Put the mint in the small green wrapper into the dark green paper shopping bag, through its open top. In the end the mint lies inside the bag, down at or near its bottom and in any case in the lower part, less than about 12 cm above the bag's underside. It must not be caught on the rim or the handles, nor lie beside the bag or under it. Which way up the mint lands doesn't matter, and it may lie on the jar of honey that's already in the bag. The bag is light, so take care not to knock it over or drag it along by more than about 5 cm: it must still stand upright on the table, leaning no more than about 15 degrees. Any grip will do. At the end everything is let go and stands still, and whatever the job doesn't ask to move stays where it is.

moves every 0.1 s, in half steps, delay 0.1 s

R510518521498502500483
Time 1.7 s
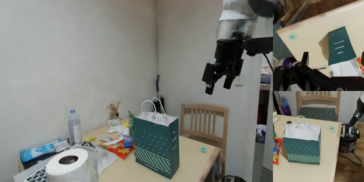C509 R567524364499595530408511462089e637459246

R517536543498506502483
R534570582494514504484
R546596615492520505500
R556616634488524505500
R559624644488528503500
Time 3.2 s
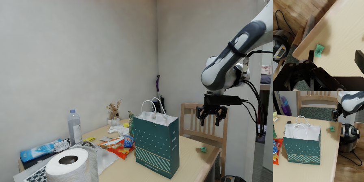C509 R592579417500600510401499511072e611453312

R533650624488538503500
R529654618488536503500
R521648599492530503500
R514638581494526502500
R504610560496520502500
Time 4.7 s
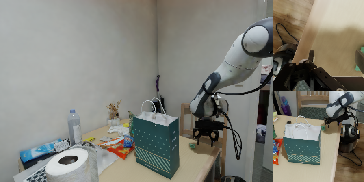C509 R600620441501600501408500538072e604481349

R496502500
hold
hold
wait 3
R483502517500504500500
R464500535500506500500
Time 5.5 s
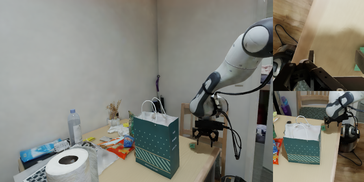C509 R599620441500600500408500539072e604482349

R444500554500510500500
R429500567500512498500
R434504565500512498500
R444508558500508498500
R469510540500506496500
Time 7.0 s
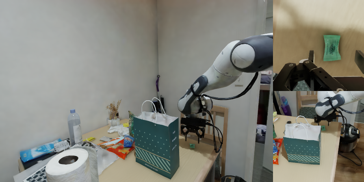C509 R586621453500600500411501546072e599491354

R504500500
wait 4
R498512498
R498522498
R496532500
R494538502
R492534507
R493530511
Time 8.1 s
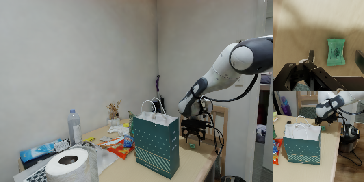C509 R587625451501600498411502546072e598493355

R491522513
R489516513
R489510513
R489506511
R489502511
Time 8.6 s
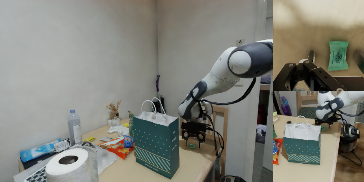C509 R587628452502600498411503546072e598495356

R489502511
R489502509
R491502509
R490502507
R494502504
R496502504
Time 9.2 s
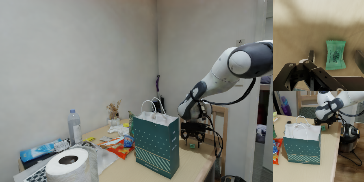C509 R586628453501600499411501546072e598496356

hold
hold
hold
hold
hold
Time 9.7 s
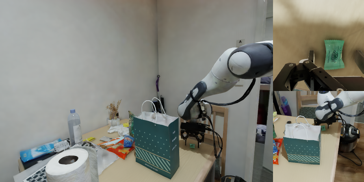C509 R586628453500600500411501546072e598496356

hold
hold
R500500498500498500460
R500500498500498500460
R500500498500498500460
R502504496500498500460
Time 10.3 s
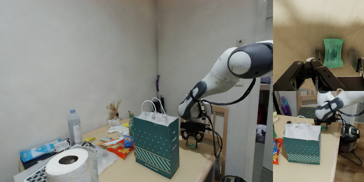C509 R585627454500600500411500546038e599496356

R501508492500498500462
R499508490500498500470
R499508490500498500471
R499508490500498500471
R499508490
R499508490
R499508490
R499508490
R499476488
R499446488
R495394482502502504490
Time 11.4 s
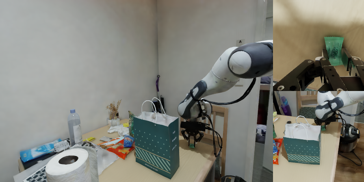C509 R585627454500600500411500546029e599493355

R490346475504504506490
R485312455509508509490
R481298437511514513490
R474300418513518517490
R469310404513518519490
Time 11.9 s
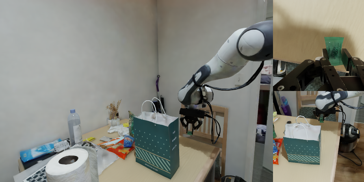C509 R582602456495600508414492550029e601481347

R460324397516518521490
R456334393516520521490
R448346385516518521490
R443352382513516519490
R433364375511512513490
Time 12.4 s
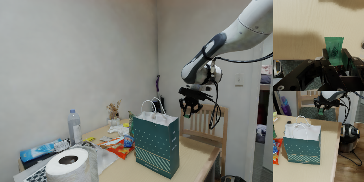C509 R571568444482596520422474557029e605460324

R426374369507508508490
R414394364504506504490
R410412360
R404446359
R402472361
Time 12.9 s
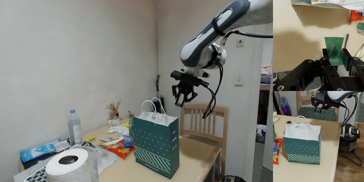C509 R553549426477594524426467559029e608451306

R413506380500500494490
R425528399500500494490
R451540431502500494490
R471544456504502494490
R492532478504502494490
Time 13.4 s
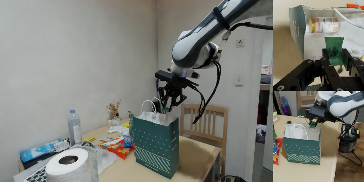C509 R532551407477595522426468560029e607449299

R505522490504502494490
R512512497504500496490
R512506497504500496490
R514504497504500496490
R514504495504500496490
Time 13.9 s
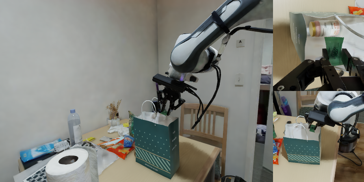C509 R531553406478595522426469560029e607449300

R512502495
R510502495
R508498495
R506496496
R504494496
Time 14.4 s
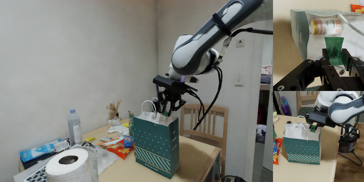C509 R532554406479595523426469559029e607449300

R504492496
R504492496
R504494496
R502498496
hold
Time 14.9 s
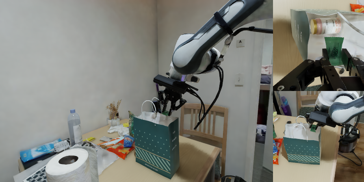C509 R533553406479595524426469559029e607449299

hold
hold
hold
hold
R500500502500500500521
R500500502500500500521
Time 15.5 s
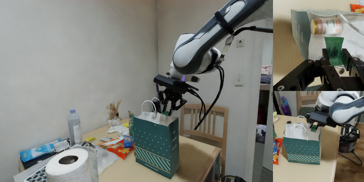C509 R533553406479595524426469559029e607449299

R500500502500500500521
R500500502500500500514
R504482498490500495500
R508462495481498491500
R512436501465498482500
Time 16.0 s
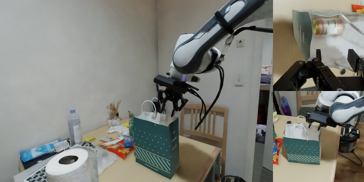C509 R533553405481596521425471560050e607449299

R509414513454498479500
R504412526452496479500
R493426541455496481500
R483452545463496487500
R475472544469496490500
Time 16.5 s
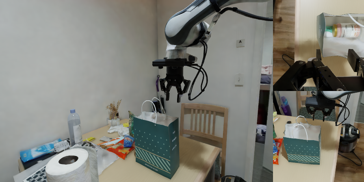C509 R539537402494600496424498564050e606450303

R473492538480496495500
R474502530486496499500
R477504522492496501500
R481504515494496502500
R483502513496496502500
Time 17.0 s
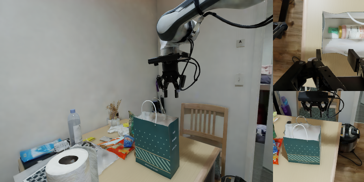C509 R538534406499599486424508564050e601454313

R483502511496496504500
R483504511496496504500
R485506509496496504500
R488504505
R490502499
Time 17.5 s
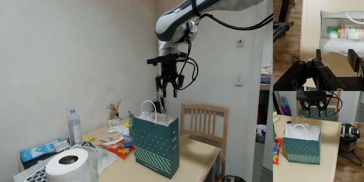C509 R537535408499599485423509563050e600455315

R494498494
R498496494
R500494494
R502496494
R502498494
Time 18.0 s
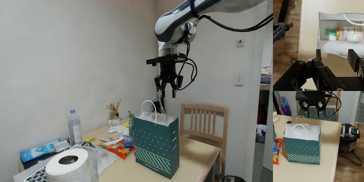C509 R536535408498599484422508562050e599456316

R504498494
R504498496
R504498496
R504498496
R504498496
R504498496
R504500496
R504502496
R504504496
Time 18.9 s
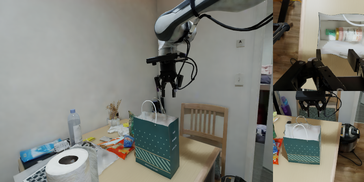C509 R536534407497599484422508562050e600456316

R502504498
hold
hold
hold
hold
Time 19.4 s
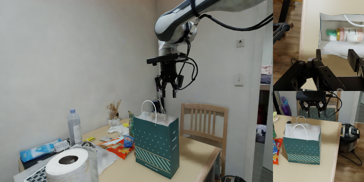C509 R536534407498599484422508562050e600456315

hold
hold
hold
hold
hold
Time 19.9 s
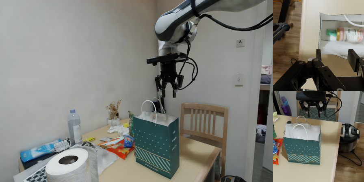C509 R536534407498599484422508562050e600456315

hold
hold
hold
hold
hold
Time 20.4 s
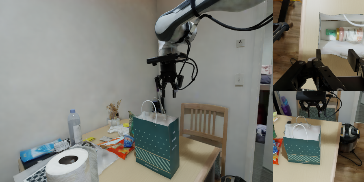C509 R536534407497599484422508562050e600456315

done
